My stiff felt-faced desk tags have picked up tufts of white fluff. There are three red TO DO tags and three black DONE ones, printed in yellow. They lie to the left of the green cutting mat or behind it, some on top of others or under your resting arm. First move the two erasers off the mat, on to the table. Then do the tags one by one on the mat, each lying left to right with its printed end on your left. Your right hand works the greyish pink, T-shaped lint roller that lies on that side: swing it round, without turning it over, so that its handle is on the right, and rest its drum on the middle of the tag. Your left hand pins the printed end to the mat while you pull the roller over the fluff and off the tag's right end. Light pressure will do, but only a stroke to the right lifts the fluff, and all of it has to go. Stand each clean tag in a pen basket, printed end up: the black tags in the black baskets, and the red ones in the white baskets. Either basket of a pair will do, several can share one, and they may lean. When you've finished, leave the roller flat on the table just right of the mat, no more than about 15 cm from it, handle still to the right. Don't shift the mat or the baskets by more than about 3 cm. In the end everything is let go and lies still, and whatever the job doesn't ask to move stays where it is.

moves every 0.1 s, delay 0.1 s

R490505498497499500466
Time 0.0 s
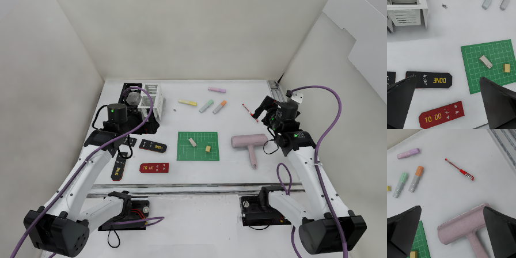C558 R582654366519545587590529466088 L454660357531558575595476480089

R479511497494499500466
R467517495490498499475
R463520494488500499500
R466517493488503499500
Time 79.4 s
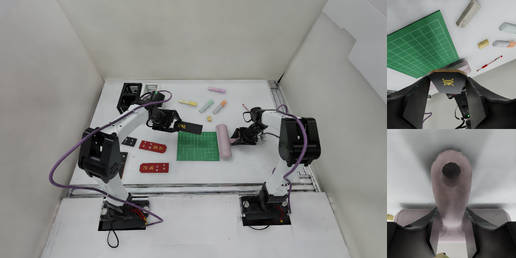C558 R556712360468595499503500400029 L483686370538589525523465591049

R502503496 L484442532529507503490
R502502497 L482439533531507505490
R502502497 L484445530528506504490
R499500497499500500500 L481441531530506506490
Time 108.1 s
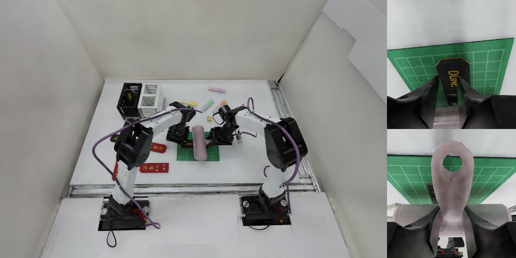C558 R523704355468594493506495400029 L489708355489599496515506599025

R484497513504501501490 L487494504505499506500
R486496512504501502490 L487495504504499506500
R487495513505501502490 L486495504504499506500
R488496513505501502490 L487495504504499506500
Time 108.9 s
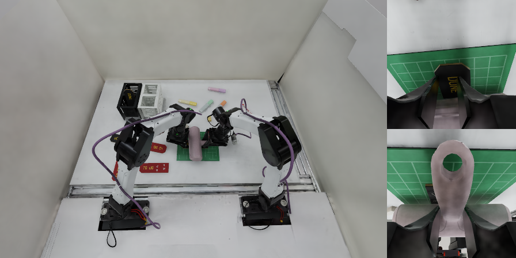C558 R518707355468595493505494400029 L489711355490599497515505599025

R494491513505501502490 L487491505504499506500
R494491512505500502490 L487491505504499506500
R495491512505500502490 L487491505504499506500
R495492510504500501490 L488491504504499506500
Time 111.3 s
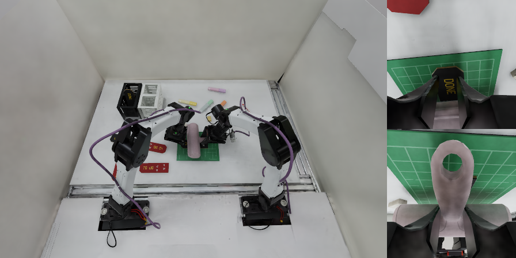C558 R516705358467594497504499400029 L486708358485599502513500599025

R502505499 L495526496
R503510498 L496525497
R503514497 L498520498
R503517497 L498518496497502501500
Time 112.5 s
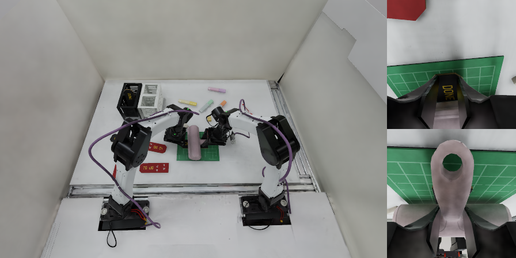C558 R517708357468595497504498400029 L485711358486599502512500599025

R519521501501500490490 L497517494497502503500
R522521501501500490490 L497517495497502503500
R526521501501500490490 L497517495497502503500
R530521501501500490490 L497517495497501503500
R532521500501500490490 L497517495497501503500
R535521499501500490490 L497517495497501503500
R538520500501501489490 L497517495497501503500
R541520500501501488490 L497517495498501503500
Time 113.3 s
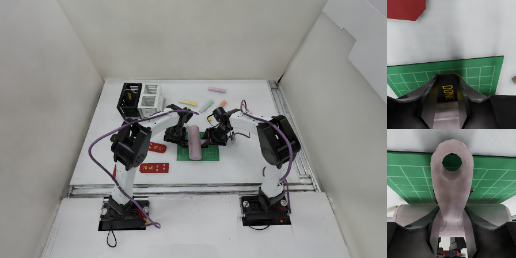C558 R517709357465594497506499400029 L485711358486599502512500599025

R545519500500501486490 L497517495498501503500
R548519500500501485490 L497517495498501503500
R551519499500501484490 L497517495497501503500
R551519498501501484490 L497517494497501503500
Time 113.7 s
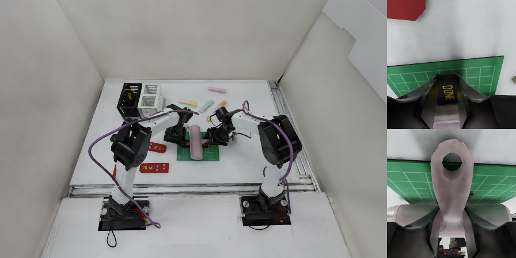C558 R519709358463593496506499400029 L485711358486599502512500599025

R551518497501501483490 L497517495497501503500
R551518497501501484490 L497517495497501503500
R550518497500501484490 L497517495497501503500
R549518496500501484490 L497517495497501503500
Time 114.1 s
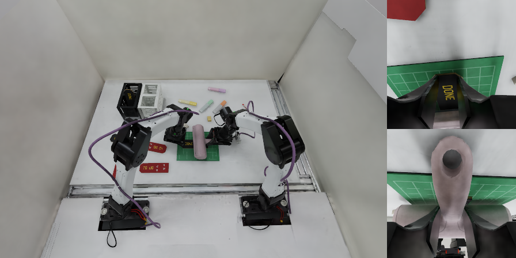C558 R524709358463593497506500400029 L485711358486599502512500599025

R549518495499501484490 L497517495498501503500
R549518495499501484490 L498517495498501502500
R549518494499500484490 L497517495498501503500
R549518494499500484490 L497517495497501503500
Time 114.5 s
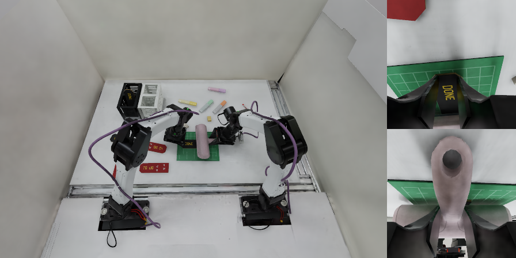C558 R528709359463593498505500400029 L485711358486599502512500599025

R549518493499500485490 L497517495497501503500
R549519493499500485490 L497517495497501503500
R549516492499500487490 L497517495497501503500
R550514492499499489490 L497517495497501503500
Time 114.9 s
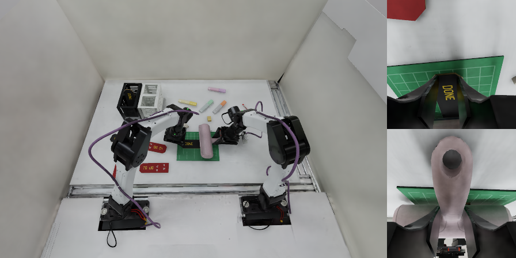C558 R532709359463593498504500400029 L485711358486599502512500599025

R552511492499499491490 L497517495497501503500
R550508491498499494490 L497517495498501503500
R544499490498498497490 L500507496498501503500
R539493489499496499490 L502497496498501503500
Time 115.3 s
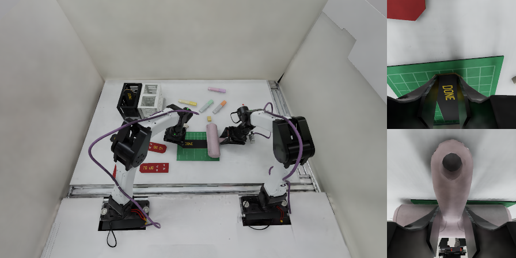C558 R543710360465594499501499400029 L485711358486599502512500599025

R535481488499496499490 L502489496498501503500
R530469489499496499490 L503480496498501502500
R519471491500496499490 L504481496498500495540
R510475495502496500490 L505486495497498489540
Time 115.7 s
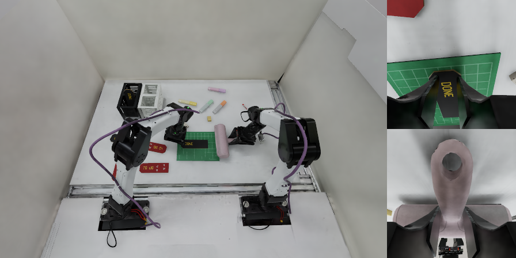C558 R553709359466594497501497400029 L485709358486599501512500599025

R504485496502496500490 L506490493497496482540
R503491494500497500490 L506489496498495478520
R503492497 L510485500500494475515
R503492498 L516482503502495473506
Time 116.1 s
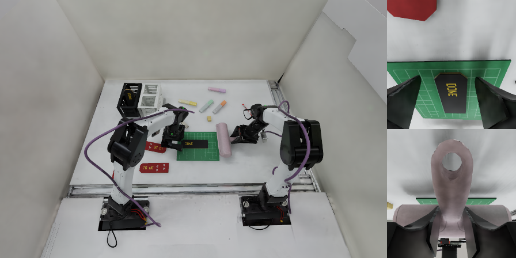C558 R555705358467594496503497400029 L484710356498600495507505600079

R502492500 L518484503502495472500
R501493501 L518485502502495472500
R501495502 L516489504503497478500
R501498501 L515492505504499484500
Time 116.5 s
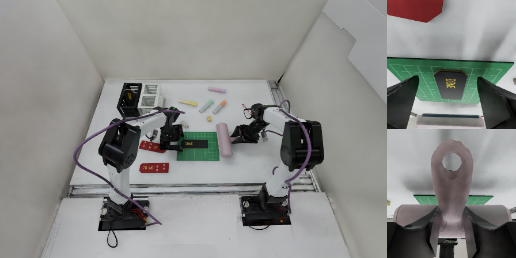C558 R555703358467594496505498400029 L486711356519598495501505600082

L514490505504500490500
L511492503503501493500
L508495502502501495500
L506497500502501496500
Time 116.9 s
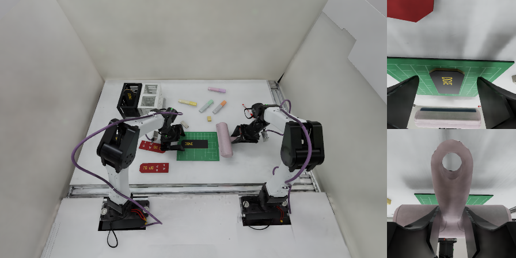C558 R555702358467594497505498400029 L488711357527596497500503600082

L505500499501501497500
L504502498
L505502498
L504504498
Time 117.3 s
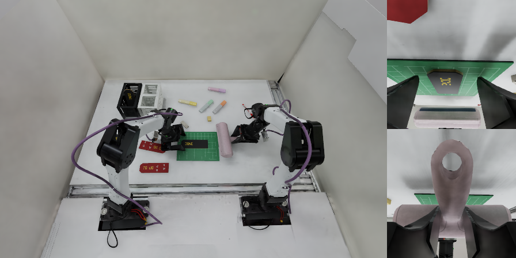C558 R555702358467594497505498400029 L488712358528596498500502600082

L504503497
L504502497
L504501496
L503501496
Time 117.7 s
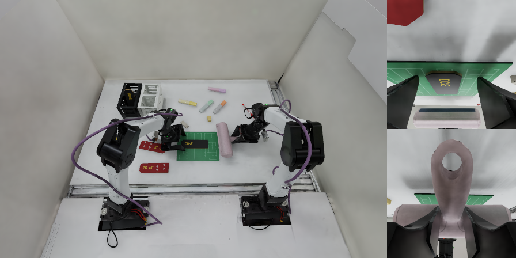C558 R555702358467594497505498400029 L489712358529596499500501600082

L503501496
L503501496
L503501497
L502501497
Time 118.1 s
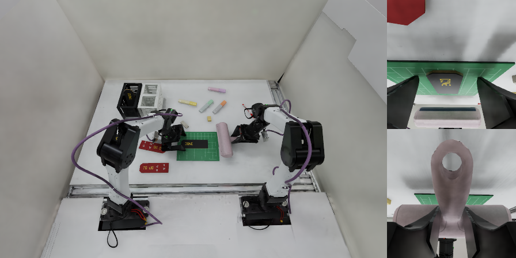C558 R555702358467594497505498400029 L489712358530595499500501600082

L501501498
hold
hold
hold
L502501500500500500489
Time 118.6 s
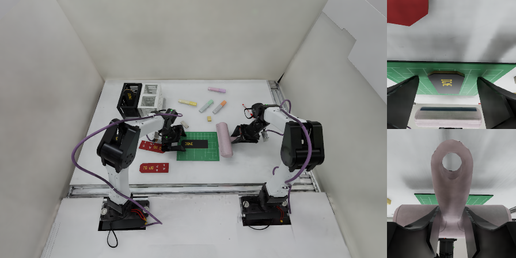C558 R555702358467594497505498400029 L489712357530595498501502600082

L503502500500500500489
L503501501500500500461
L502501501500499500468
L501501500500499500477
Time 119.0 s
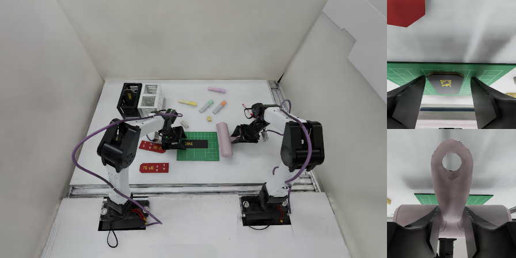C558 R555702358467594497505498400029 L489713357531595498501502600056

L501501500500499500491
L501500500500499500491
L500501500500499501491
L499490499
L498480499
L498467508506503499490
L498454517513506497490
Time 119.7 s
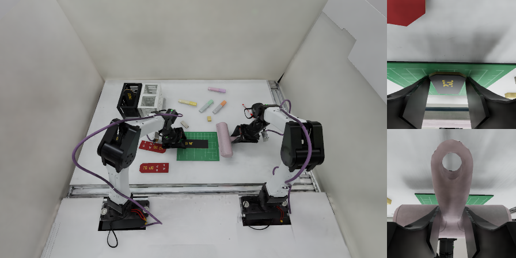C558 R555702358467594497505499400029 L489713357531595497501502600049

L497441528521510495490
L498430535527513494490
L493426540531514495490
L488428541532513496490
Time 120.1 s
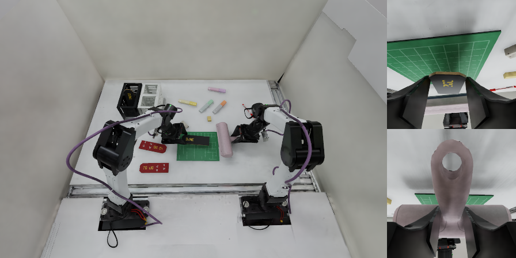C558 R555702358467594497505499400029 L491703361535594506510490599049

L484430538532513499490
L482430538533513500490
L480428539535513502490
L478426539536513503490
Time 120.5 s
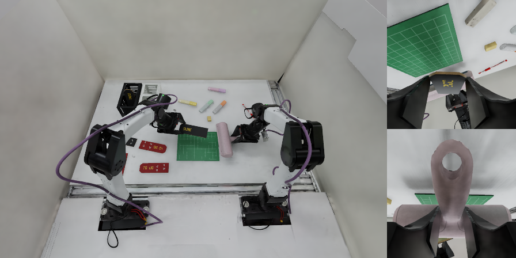C558 R555702358467594497505499400029 L488689369538590521521469593049

L475425538536512504490
L480438531529509503490
L479438529530508504490
L476438528531508506490
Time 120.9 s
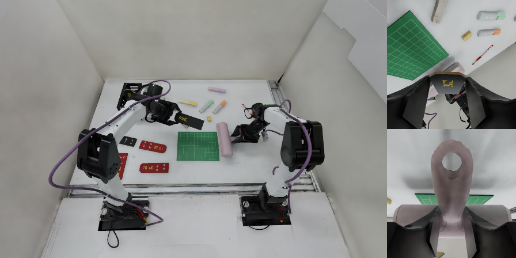C558 R555702358467594497505499400029 L483676377540584536532450581049

L471430531534508508490
L475435528530506506490
L472432528532506508490
L470433526532506510490
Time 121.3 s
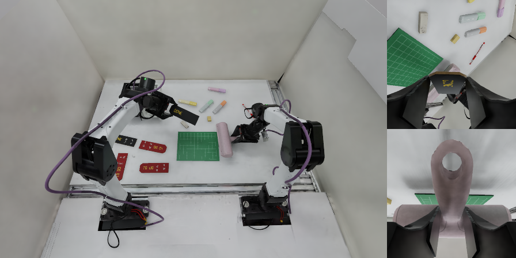C558 R555702358467594497505499400029 L477667382539579547541439568049

L464431528534506513490
L470437525530504510490
L468434524531504511490
L465434523531504514490
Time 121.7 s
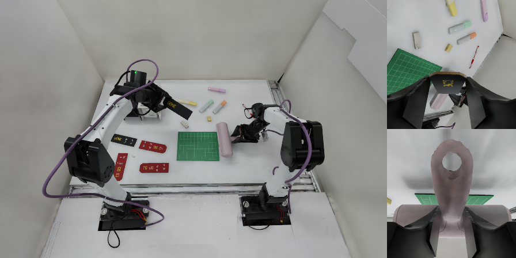C558 R555702358467594497505499400029 L471659387536573558551432553049

L459430525533505516490
L465436521529503513490
L463436520530503515490
L462437519530503518490
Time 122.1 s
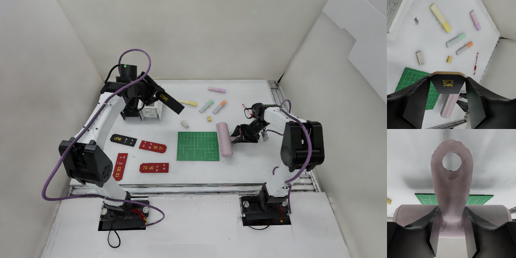C558 R555702358467594497505498400029 L463651392532567567561431539049

L455435521531503521490
L462439518528501517490
L460439518528501518490
L471447513523500514490
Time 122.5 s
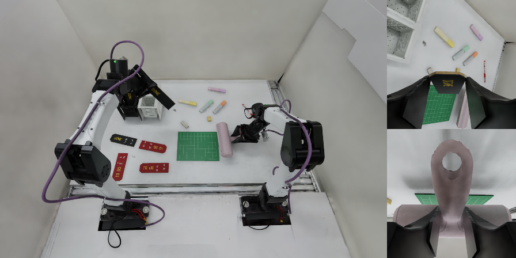C558 R555702358467594497505498400029 L454645396527561575572436526049

L464445515524500517490
L456443519525500521490
L448447522525501526490
L443451526525500529490
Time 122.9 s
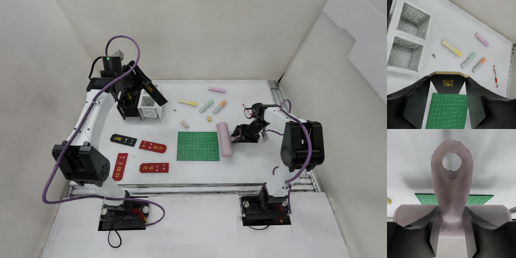C558 R555702358467594497505498400029 L447640399522556580581444516049

L444465528521501530490
L445478530517501531490
L457482525514501525490
L459486525512501524490
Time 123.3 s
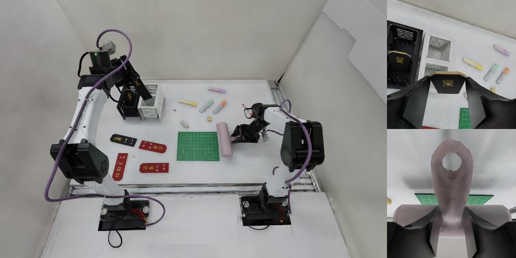C558 R555702358467594497505498400029 L435637404514551585592461508049

L462485524512501523490
L464484524512501522490
L466487523510501519490
L470486520510500517490
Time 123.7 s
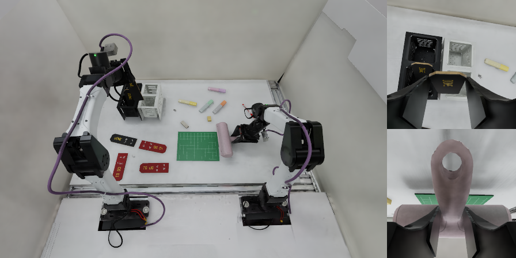C558 R555702358467594497505498400029 L427643409508553584598478504049

L473483518510500514490
L476480516510499513490
L479477514510499510490
L480478514510498509490
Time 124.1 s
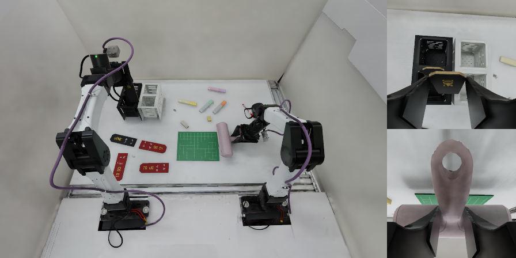C558 R555702358467594497505498400029 L423648412506555583599489500049

L481476513510498507490
L480476513510498507490
L480478513510498507490
L480480514509498507490
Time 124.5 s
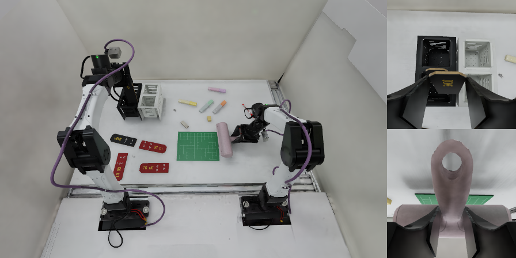C558 R555702358467594497505498400029 L422650413505556583600493499049

L480482514509497507490
L480481513508497507490
L480481512508497506490
L481481512508497506490
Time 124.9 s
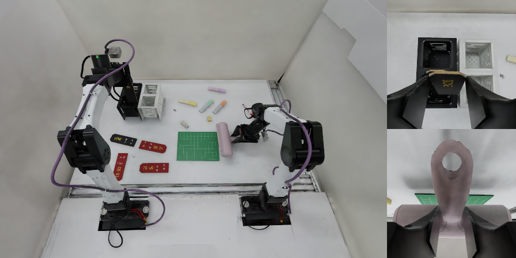C558 R555702358467594497505498400029 L422650413505555583600494498049

L481481510508497506490
L481481510508497506490
L481481510508497506490
L483481509508497505490
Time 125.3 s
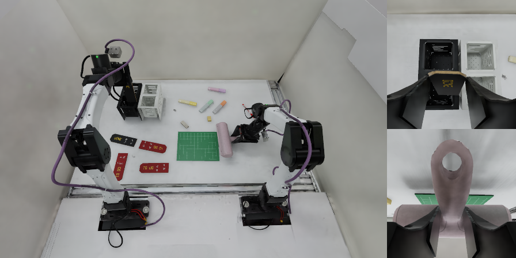C558 R555702358467594497505498400029 L420650414504555584600496498049

L489482506507497503490
L498484503505499501490
L504488501503500499490
L505491499
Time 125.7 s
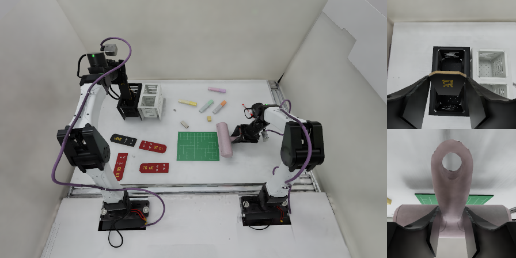C558 R555702358467594497505498400029 L415647417499550586600501501049

L505496498
L505499497
L505499497
L504499498
L503500497
L502499497
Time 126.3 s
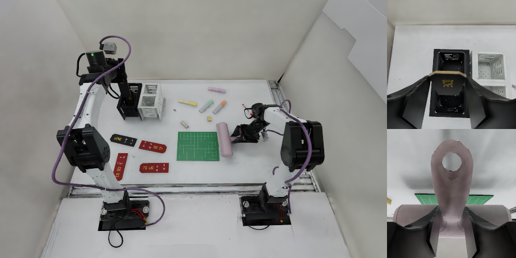C558 R555702358467594497505498400029 L415646417499549587600501501049

L502500497
L502500497
L501500497
L500500497
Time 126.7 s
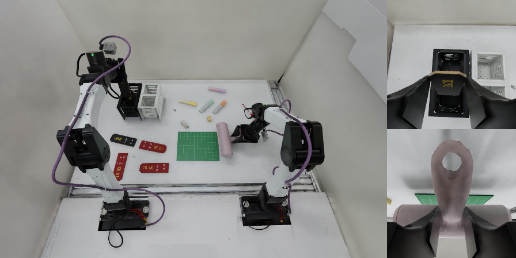C558 R555702358467594497505498400029 L416646417499549587600500502049

L500499498
L501499498
L501499499
hold
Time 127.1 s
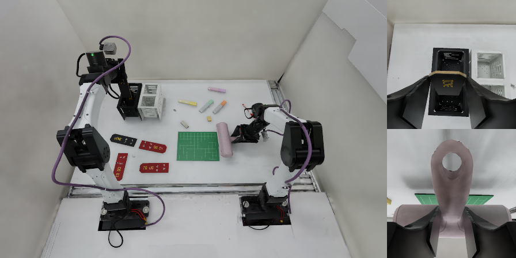C558 R555702358467594497505498400029 L416646416499550587600500502049

hold
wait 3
L502504500
L503508500
L503510499
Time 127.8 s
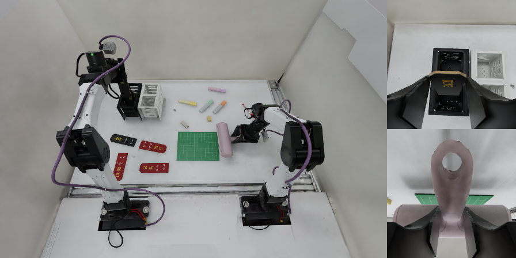C558 R555702358467594497505498400029 L416646416499550587600500502049

L503510500
L503516501
L502523502503500501490
L501534501503500501490
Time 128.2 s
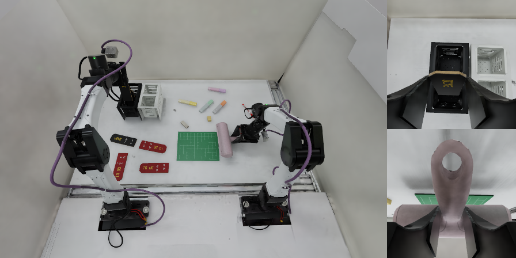C558 R555702358467594497505498400029 L416650415499552585600500501049

L500536503504500501490
L499532504505500501490
L499515507506500501490
L499507507507500501490
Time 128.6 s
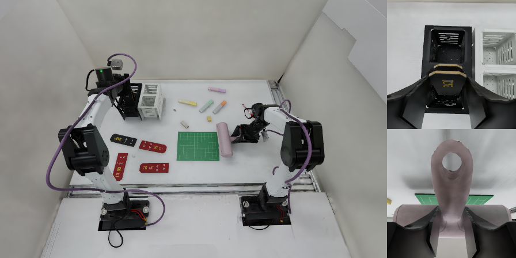C558 R555702358467594497505498400029 L417664412500555584600499501049

L498503508508500501490
L499510505506500501490
L499513504504500501490
L500510504504500501490
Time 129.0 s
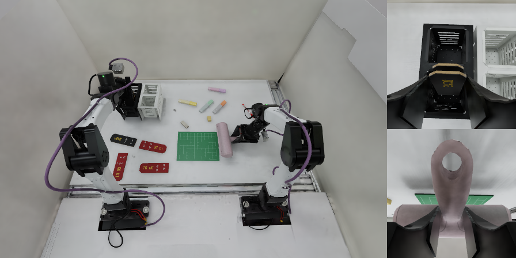C558 R555702358467594497505498400029 L417669412499552585600500501049

L499508504504500501490
L499508504
L498509504
L499508504
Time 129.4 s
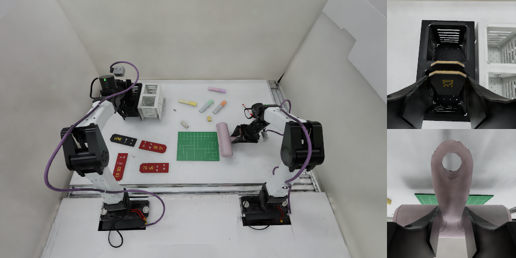C558 R555702358467594497505498400029 L417672412499551586600500501049

L499509503
L499508503
L499506503
L499505503
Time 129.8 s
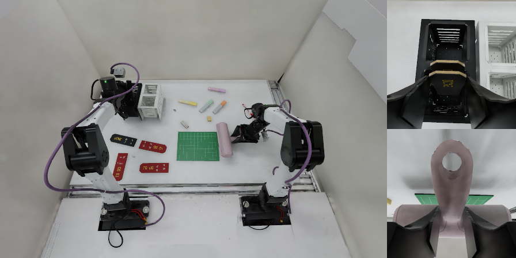C558 R555702358467594497505498400029 L417673412499550587600500501049

L500505503
L500506503
L500506502
L499505502
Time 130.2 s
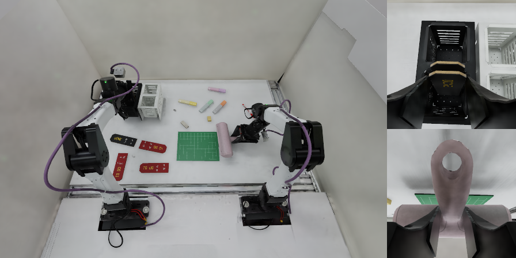C558 R555702358467594497505498400029 L417673413499549587600500501049

L499506501
L499506501
L500506501
L500506500
